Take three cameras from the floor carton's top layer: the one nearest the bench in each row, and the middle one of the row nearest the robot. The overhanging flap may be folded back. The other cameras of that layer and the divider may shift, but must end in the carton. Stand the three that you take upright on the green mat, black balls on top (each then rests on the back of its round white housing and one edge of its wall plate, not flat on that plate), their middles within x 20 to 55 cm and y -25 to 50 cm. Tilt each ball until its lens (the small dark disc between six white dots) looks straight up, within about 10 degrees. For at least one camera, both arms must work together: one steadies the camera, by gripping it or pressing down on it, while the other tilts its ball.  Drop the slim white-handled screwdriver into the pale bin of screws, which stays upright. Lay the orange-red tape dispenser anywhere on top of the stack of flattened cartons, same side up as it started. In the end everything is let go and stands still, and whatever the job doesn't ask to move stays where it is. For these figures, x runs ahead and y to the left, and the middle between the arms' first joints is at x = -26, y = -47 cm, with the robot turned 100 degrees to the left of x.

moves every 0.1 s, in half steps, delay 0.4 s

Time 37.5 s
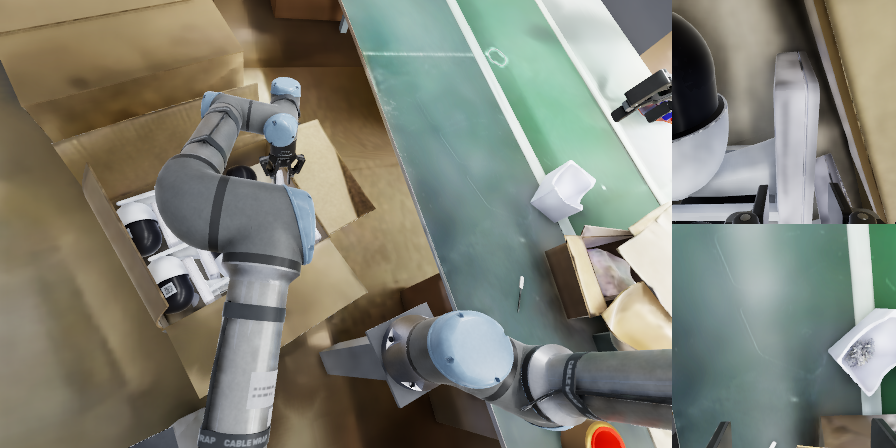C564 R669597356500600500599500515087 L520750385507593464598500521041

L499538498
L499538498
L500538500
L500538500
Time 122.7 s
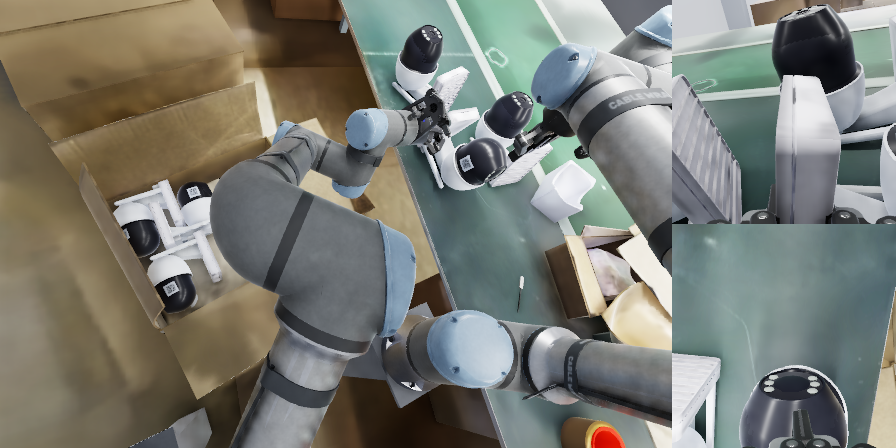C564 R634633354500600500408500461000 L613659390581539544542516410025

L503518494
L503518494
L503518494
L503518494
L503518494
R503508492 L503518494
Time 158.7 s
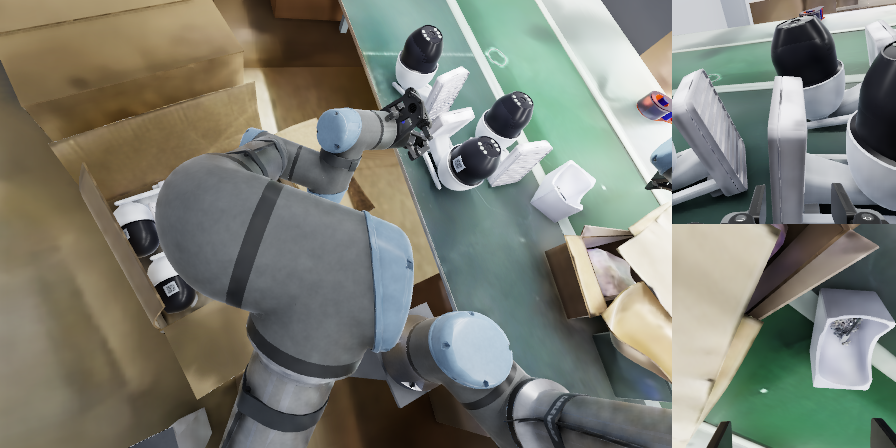C564 R711610323531586540418504557087 L597653381581540543541514410045

R414350324501492481500
R417370347502494483500
R435408390501496488500
R456444433501498493500
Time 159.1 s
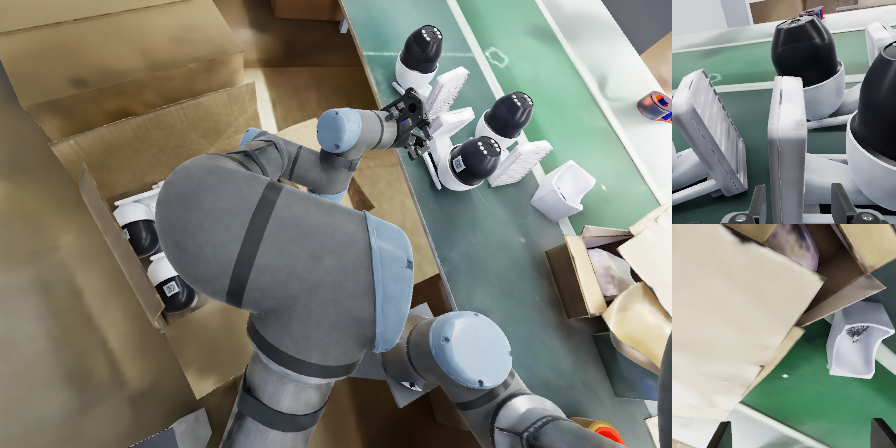C564 R706591301536583542416508554087 L597653381581540543541514410045

R477472465
R489486483
R495494491
R498498496
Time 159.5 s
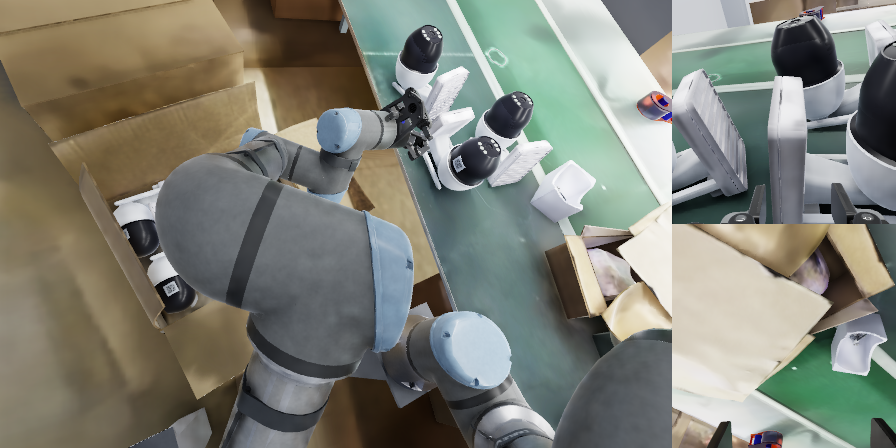C564 R698579287539581543416512553087 L597653381581540543541514410045

hold
hold
hold
hold
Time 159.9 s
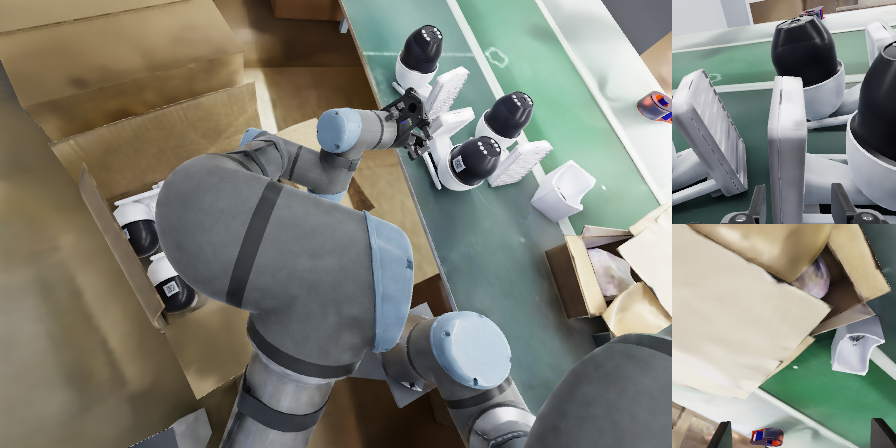C564 R697577285540581544416513552087 L597653381581540543541514410045

R509520482496504502500
R531574430488512507500
R550652350473526517500
R544642357474524516500
R538708281465534528500
R523664325474526523500
R494722252467534536500
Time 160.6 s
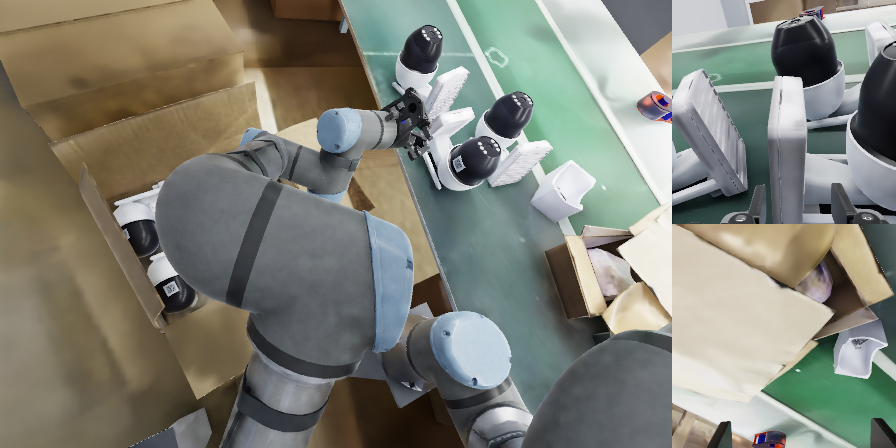C564 R699581280540583540417513555087 L597653381581540543541514410045

R485674304475526529500
R439726243471534540500
R443674302478526532500
R392712261477530542500
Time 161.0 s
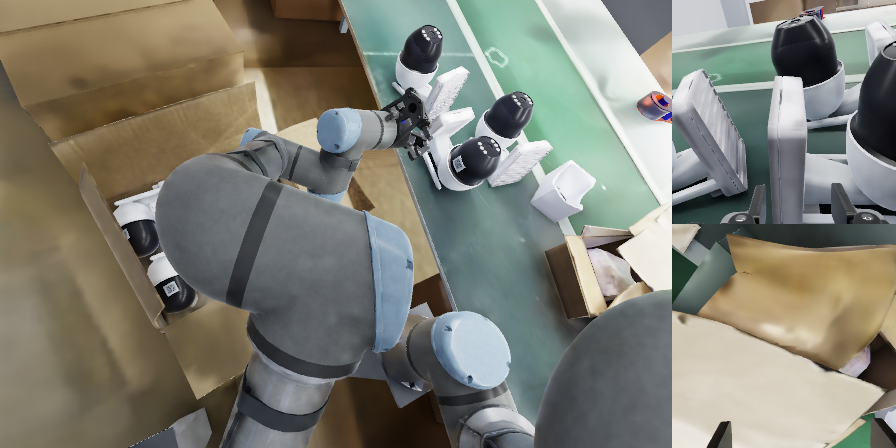C564 R703603257535590524423513563087 L597653381581540543541514410045

R408660320484522533500
R363682301483526541500
R390636355489520531500
R368638357491520534500
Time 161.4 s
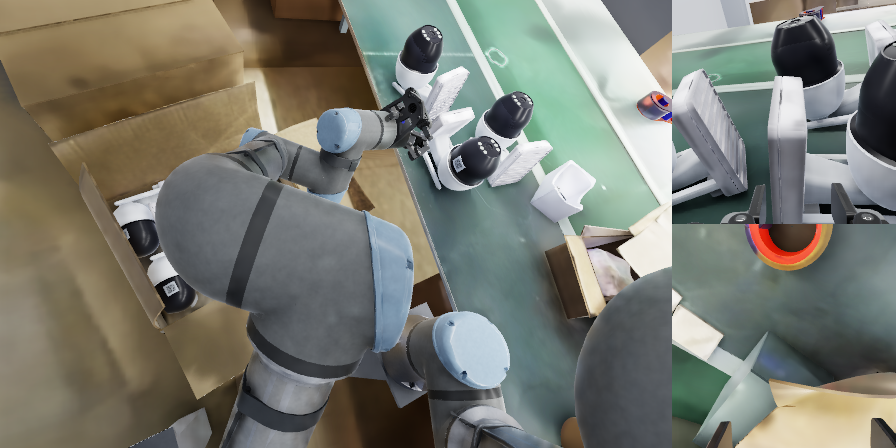C564 R698627230524597510430510571087 L597653381581540543541514410045

R381614386493516529500
R410584419496512522500
R439554449499508514500
R465530473499504507500
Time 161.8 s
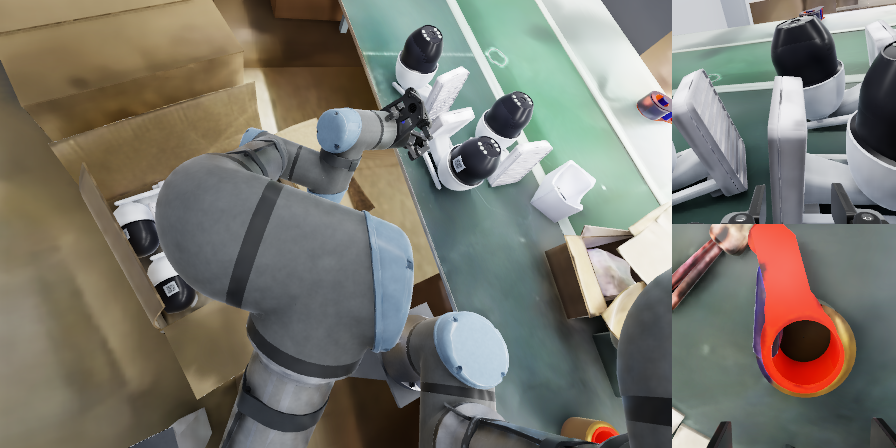C564 R684647208510600502436505577087 L597653381581540543541514410045

R482516487
R490508494
R495504496
R497502499
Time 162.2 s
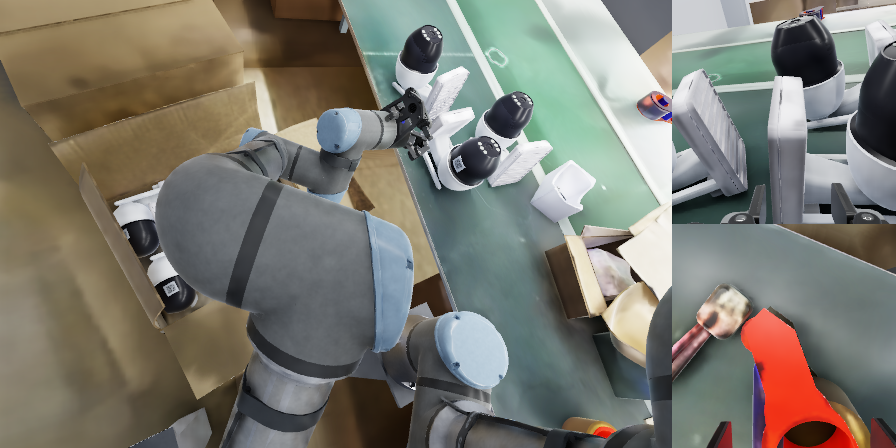C564 R674656198501600500440500580087 L597653381581540543541514410045

hold
hold
hold
hold
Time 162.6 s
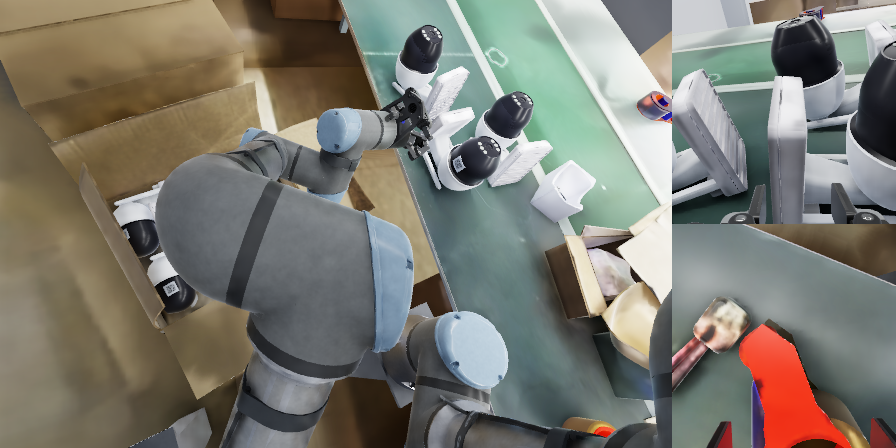C564 R673657198500600500440500580087 L597653381581540543541514410045

R504510498500492500500
R503522496500484500500
R503528494500482500500
R503536492500480500500
R500542491500480500500
R501540493500482500500
R499542494500486500500
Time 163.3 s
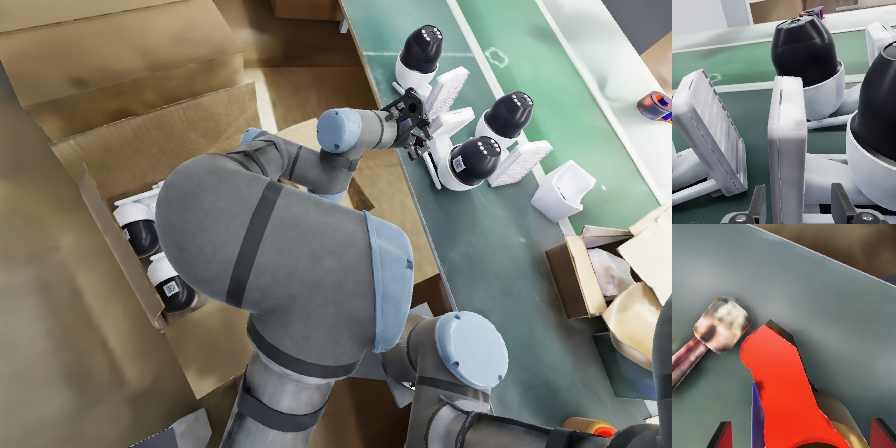C564 R673659197500600500437500578087 L597653381581540543541514410045

R500540496500488500500
R500540496500490500500
R500530496501494502500
R499530498
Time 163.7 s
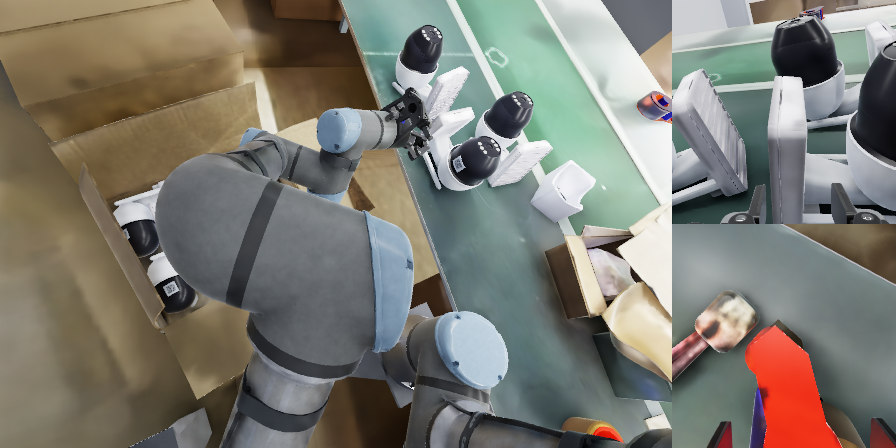C564 R673663197500600500431500573087 L597653381581540543541514410045

R499528498
R499528498
R499528498
R499524498
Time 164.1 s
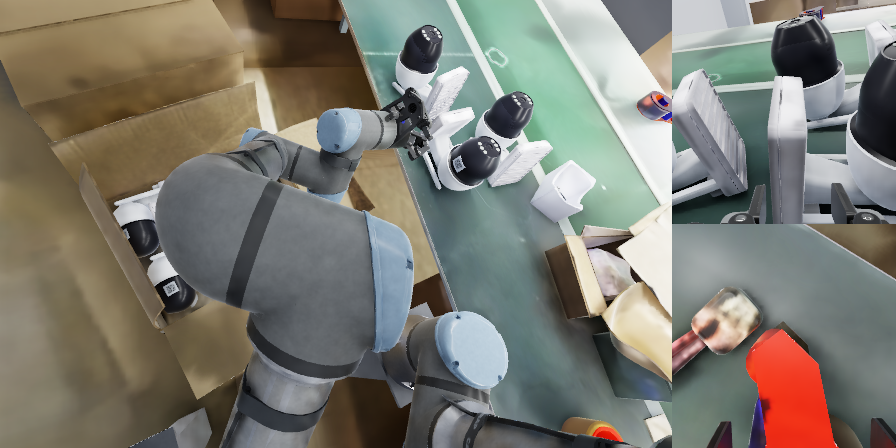C564 R673668196500600500429500570087 L597653381581540543541514410045

R500516500
R500510500
R500506500500500500460
R500504500500500500460
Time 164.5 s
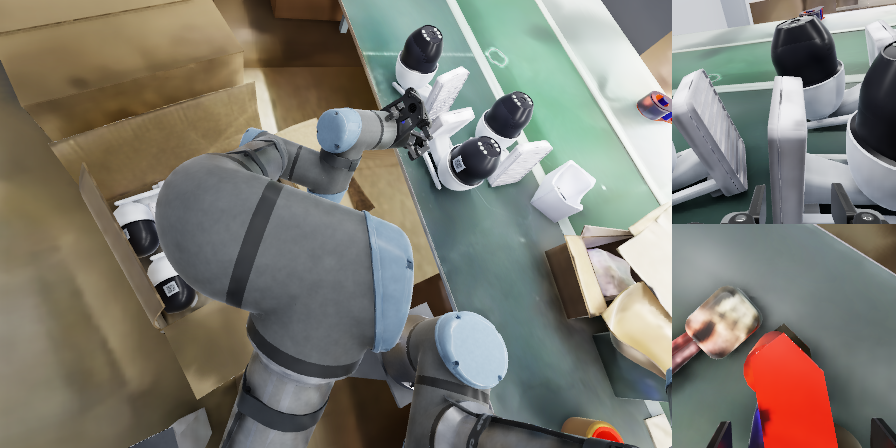C564 R673671196500600500428500570087 L597653381581540543541514410045

R500502500500500500460
hold
R500500500500500500460
R500500500500500500460
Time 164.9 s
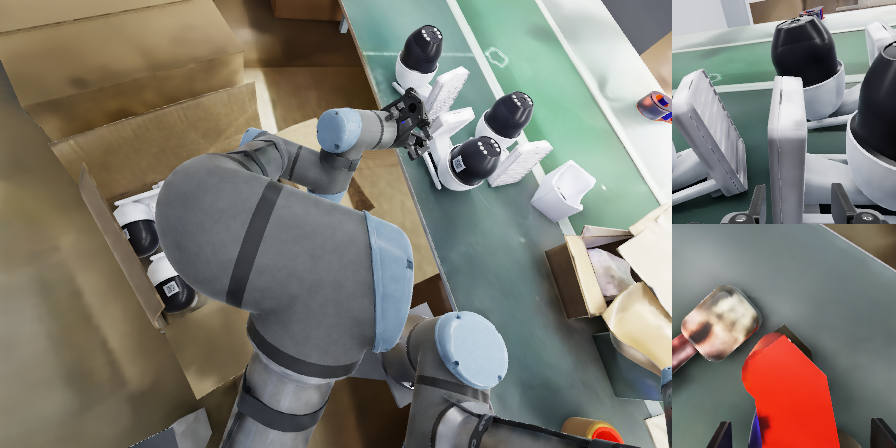C564 R673672196500600500428500570087 L597653381581540543541514410045

R500500500500500500460
R500500500500500500460
hold
hold
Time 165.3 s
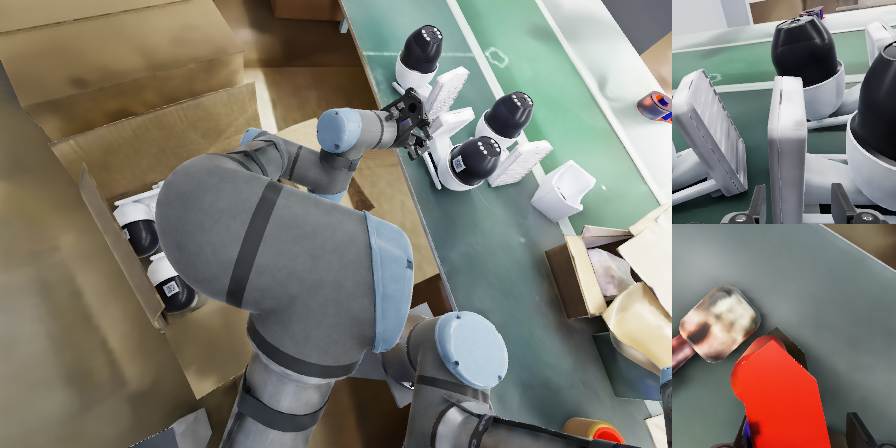C564 R673672196500600500428500570062 L597653381581540543541514410045

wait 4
R500488500
R500476500
R500474500
R502464499
R504460498
R504466498
R504474498
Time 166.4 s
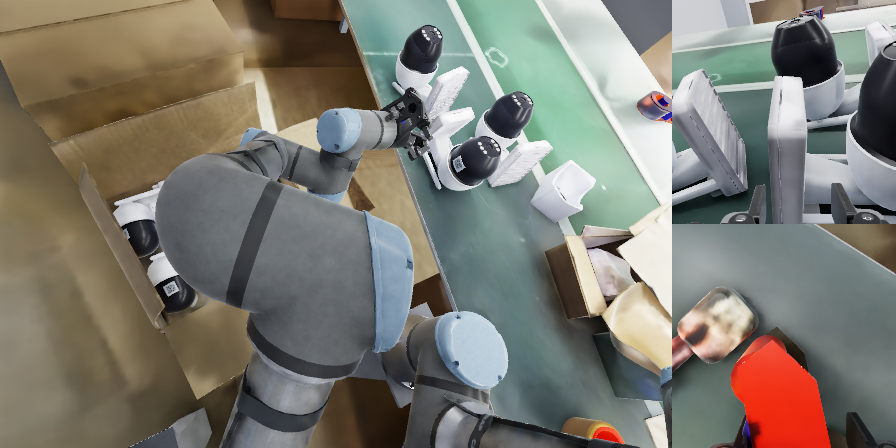C564 R673671196499600500428499570062 L597653381581540543541514410045

R504482498
R502488499
R502492499
R502494499
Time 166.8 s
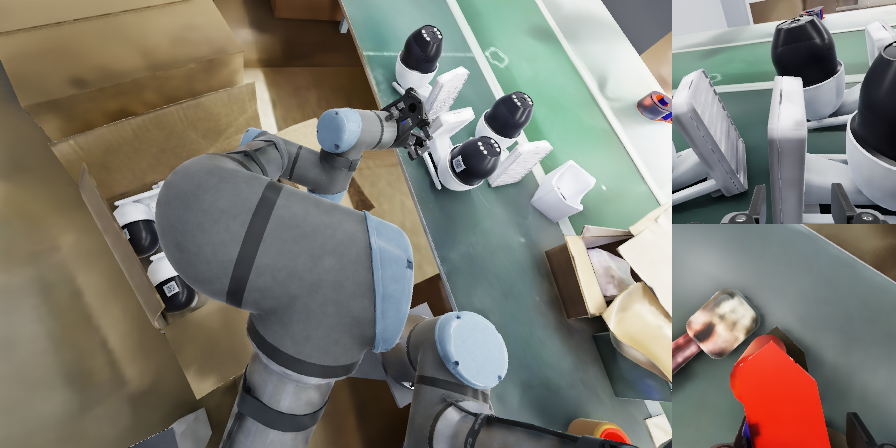C564 R673667196499600500428499570062 L597653381581540543541514410045

hold
hold
hold
hold
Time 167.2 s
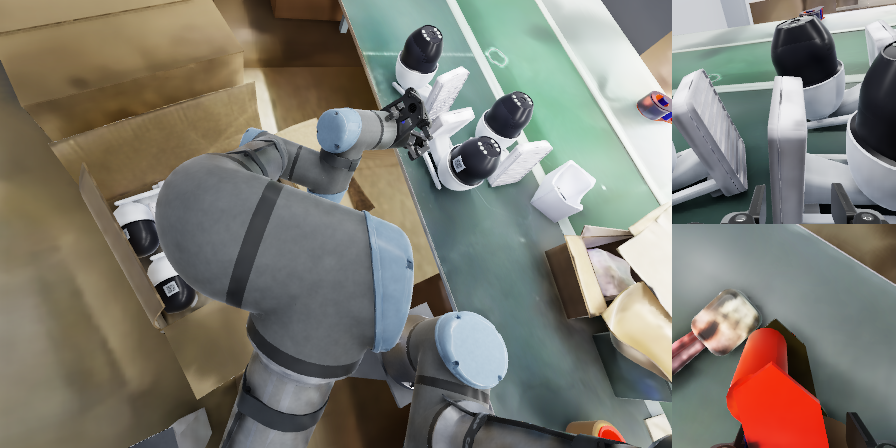C564 R673666196499600500428499570061 L597653381581540543541514410045

hold
R500492500
R500482500
R500472500
R500466500
R500472500
R500480500
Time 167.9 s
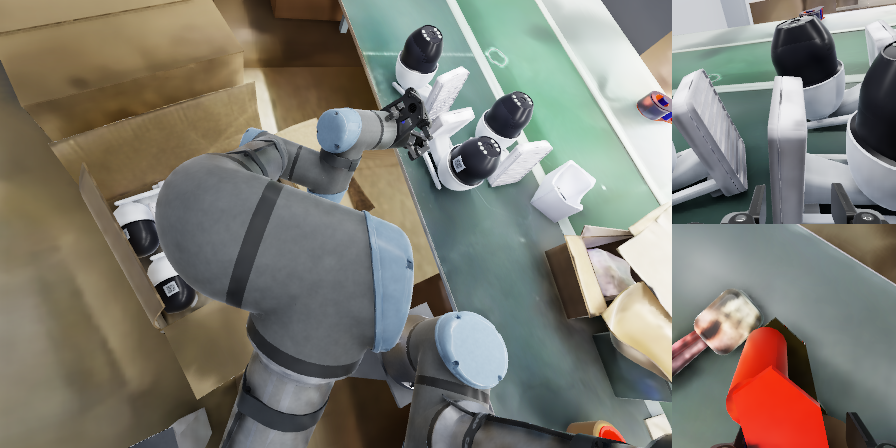C564 R673665196500600500428500570061 L597653381581540543541514410045

R500488500
R498494501
hold
hold
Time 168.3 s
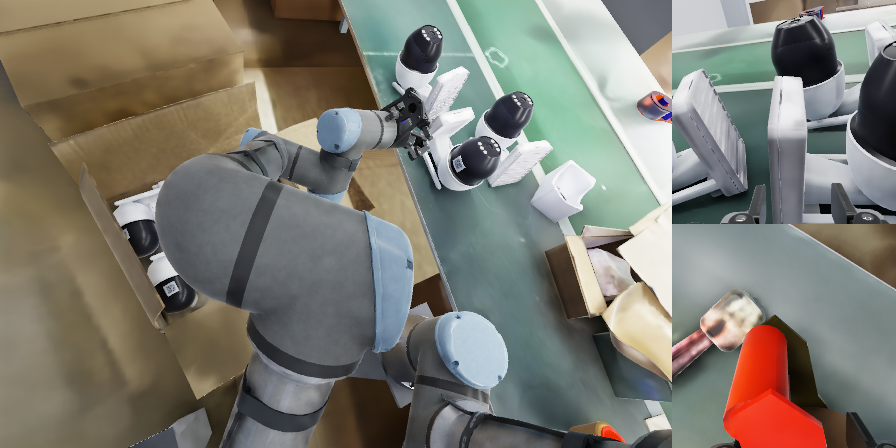C564 R673662196500600500428500570061 L597653381581540543541514410045

hold
hold
hold
R501498502506500495490
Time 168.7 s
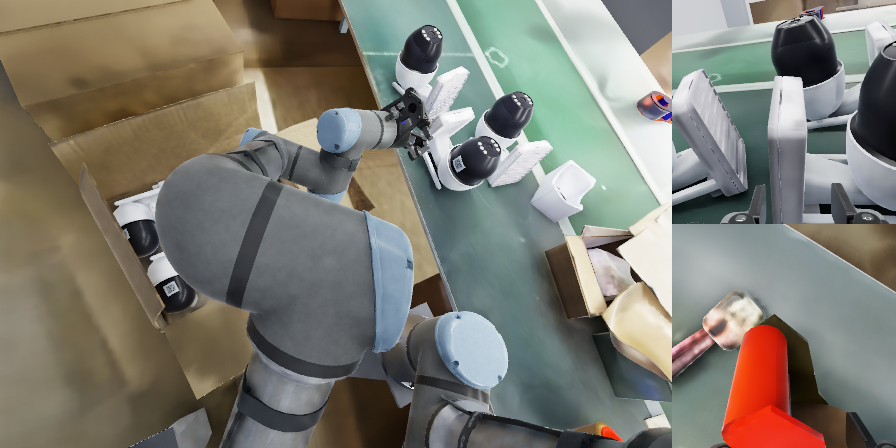C564 R673661196500600500428500570061 L597653381581540543541514410045

R502494504513500486490
R504490503519500481490
R504486503522500477490
R504484503525500475490
R504482503525500475490
R505480504527500474490
R505480504527500474490
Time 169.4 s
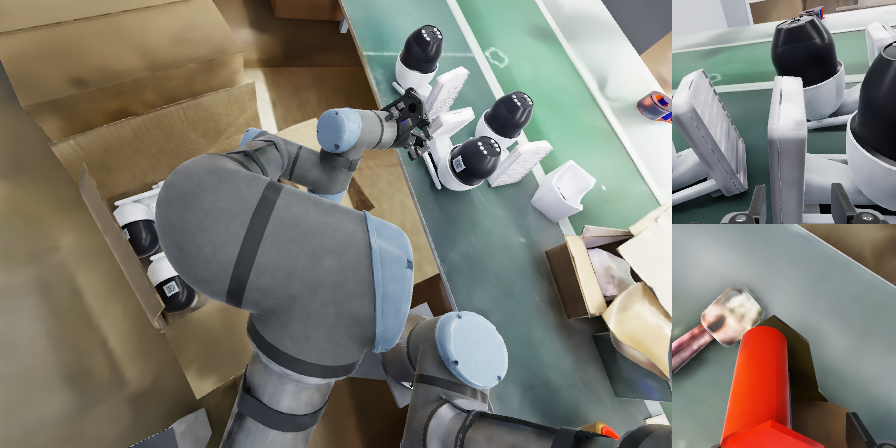C564 R673660196506600507428500570061 L597653381581540543541514410045

R504486503521500480490
R501490502513500486490
R501496502507500492490
hold
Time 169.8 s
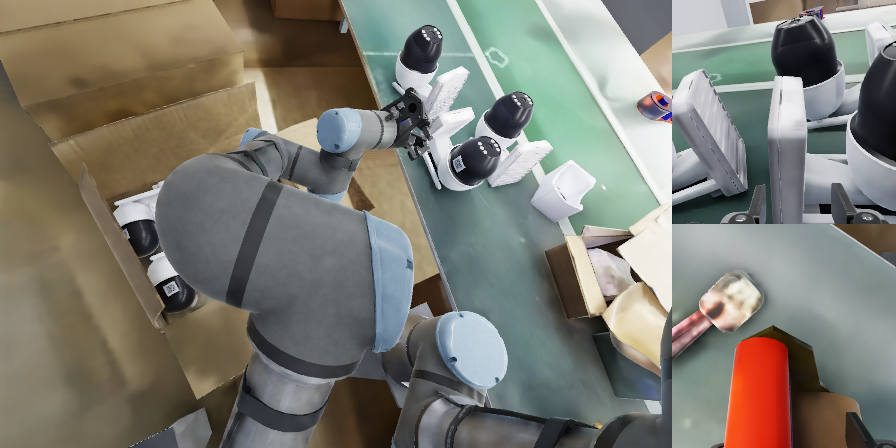C564 R674658197517597518428499570061 L597653381581540543541514410045

hold
hold
hold
hold
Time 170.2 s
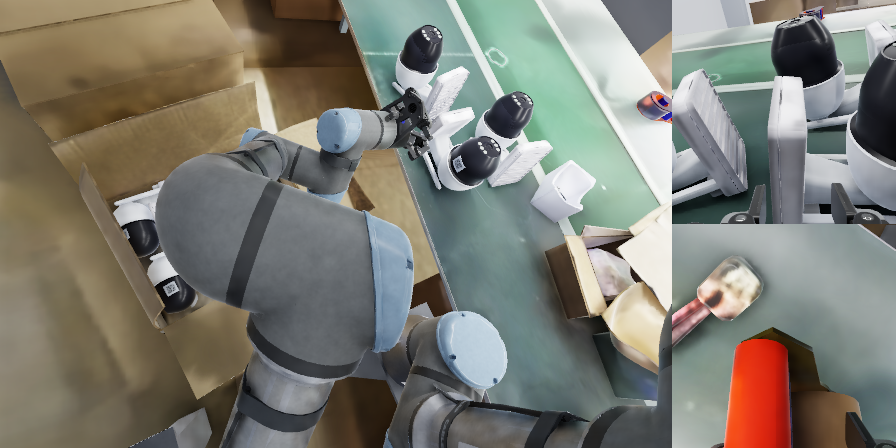C564 R674657197521595522428500570061 L597653381581540543541514410045

hold
hold
R505496493
R522488473504504498490
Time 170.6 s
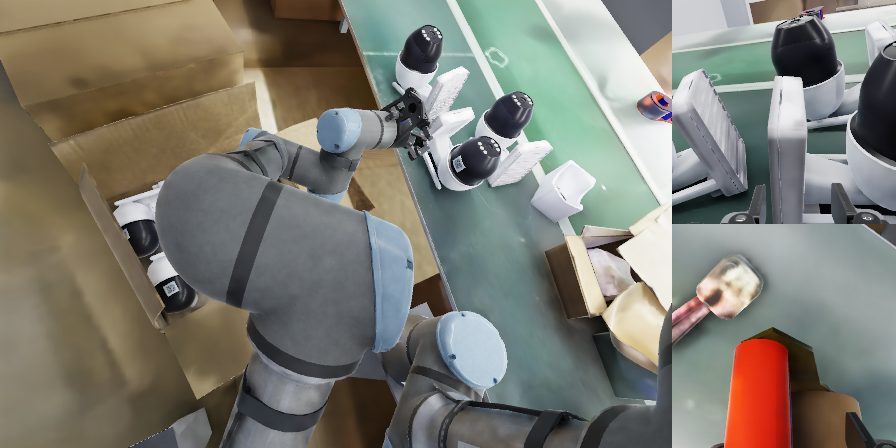C564 R674657197521595522428500570061 L597653381581540543541514410045

R546474442507508496490
R573458403511514492490
R595448358516518487490
R609442312518522484490
R611440268521526480490
R584456307516522483490
R573460278517524480490
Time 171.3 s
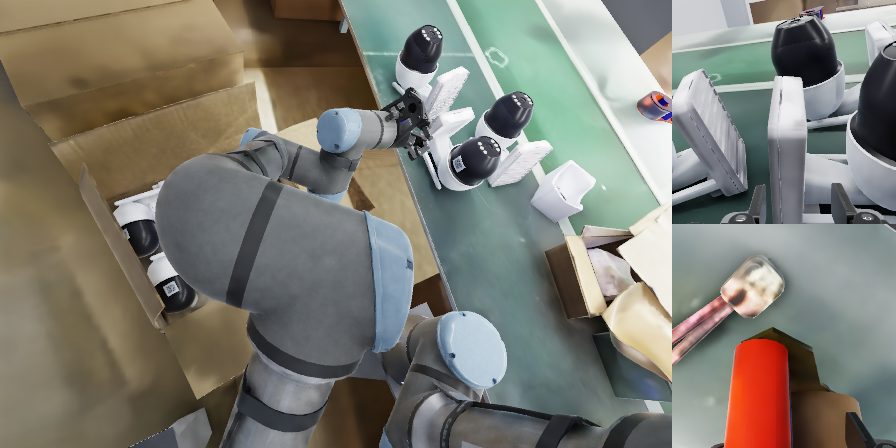C564 R682653187525593525432499573061 L597653381581540543541514410045

R556468251517526477490
R540476298513520482490
R525482268514524479490
R504490249513524477490
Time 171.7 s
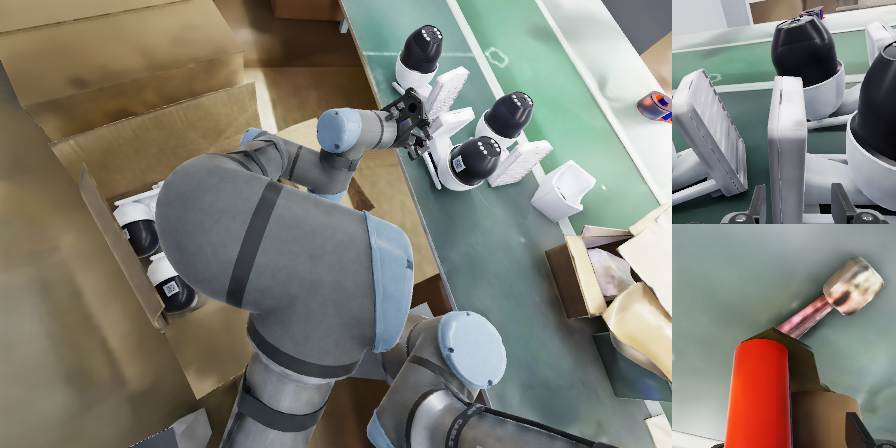C564 R692647165534590529438498579061 L597653381581540543541514410045

R498494298510520481490
R480498282509522479490
R466504285509522479490
R453508287507522478490
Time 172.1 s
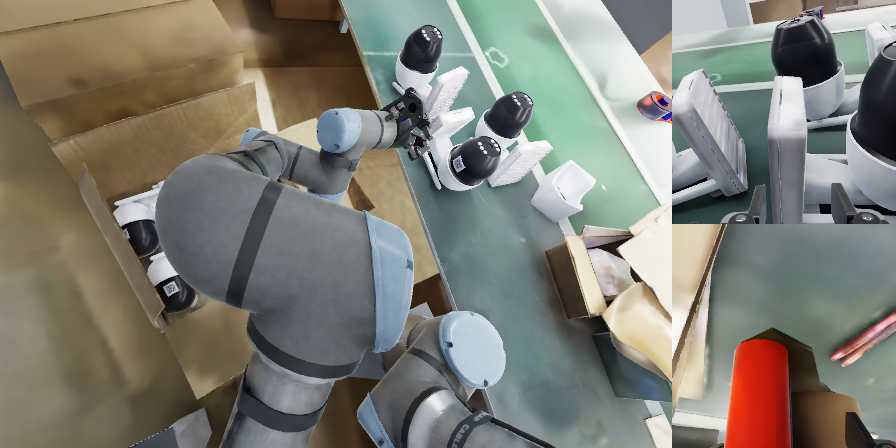C564 R697644134546584530447498585060 L597653381581540543541514410045

R449510308506520481490
R453510351505516484490
R467506402503510489490
R479502443502506495490
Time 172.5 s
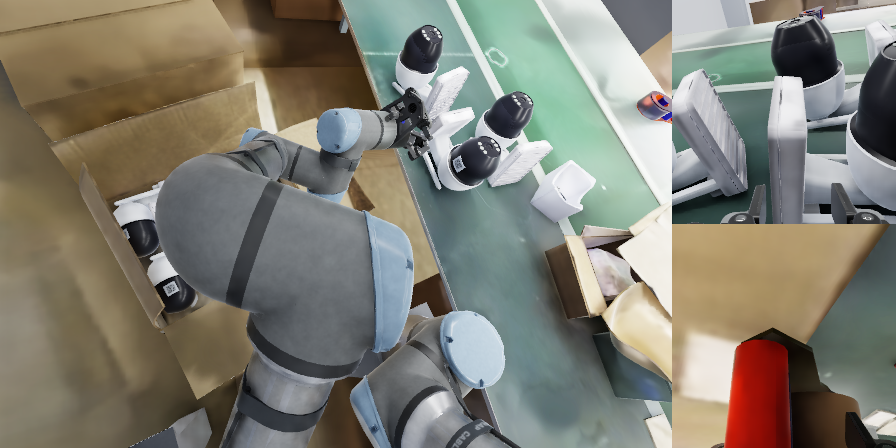C564 R695645111554579529454498589060 L597653381581540543541514410045

R490500472
R495498487
R499498494
R500498496
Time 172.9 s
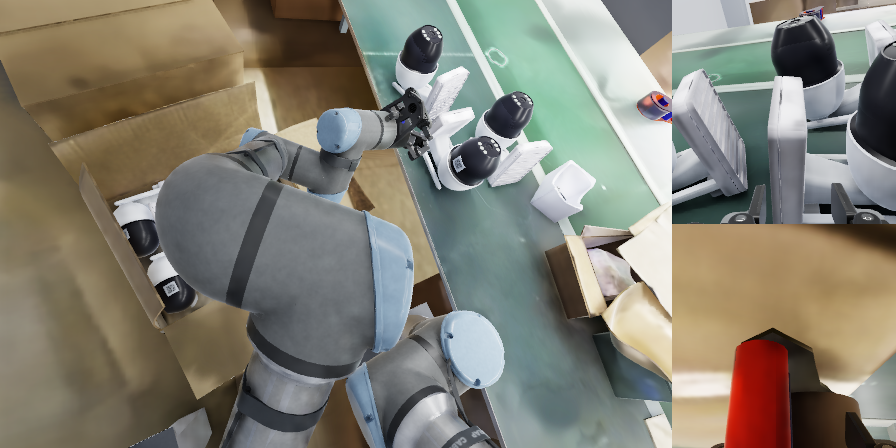C564 R690646094560575527460499592060 L597653381581540543541514410045

hold
hold
hold
hold
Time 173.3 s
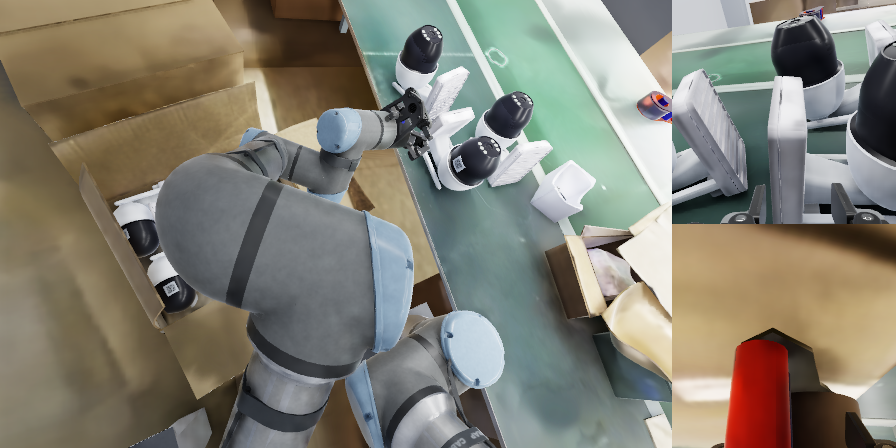C564 R689646092561575527460499592060 L597653381581540543541514410045

hold
R501510502
R501520502
R501528502
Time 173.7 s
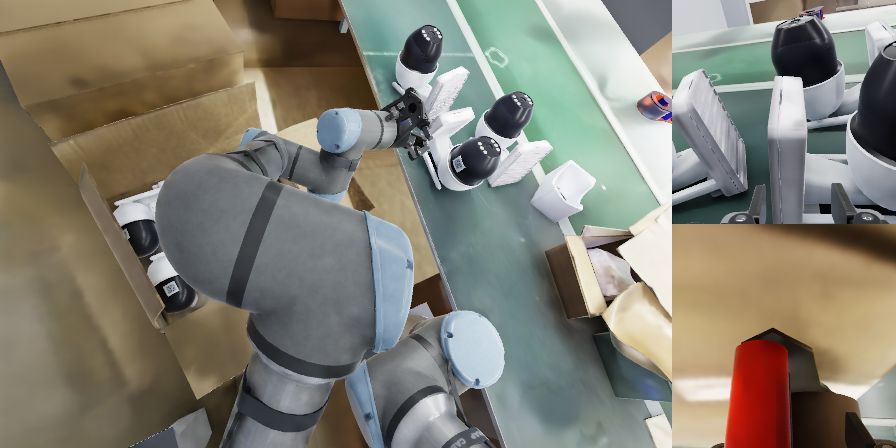C564 R689646092561575527460499592060 L597653381581540543541514410045

R499534503
R498534501
R498532501
R498526501
R497524499
R495522498
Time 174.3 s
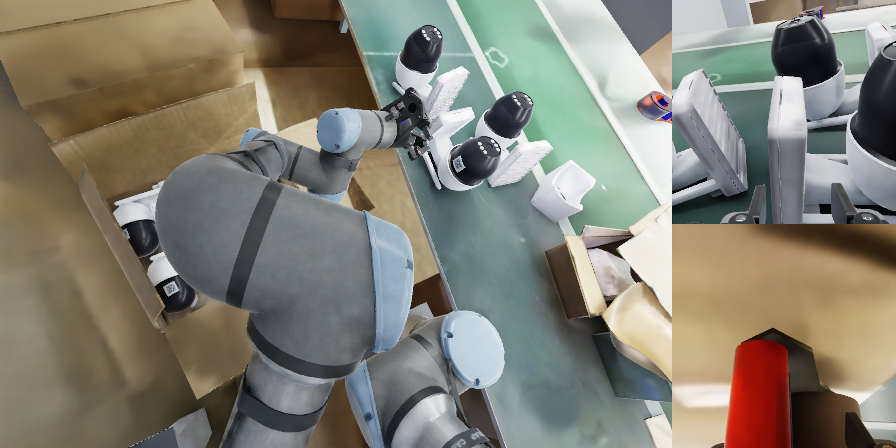C564 R689649092561575527460500592060 L597653381581540543541514410045

R495518498
R495516498
R493516499
R493516499
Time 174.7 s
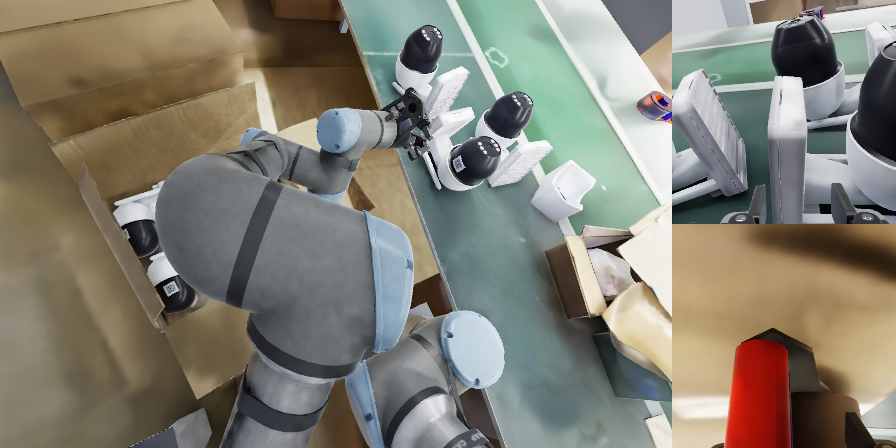C564 R689652092561575527460500592060 L597653381581540543541514410045

R493516499
R493516499
R493516499
R493516499
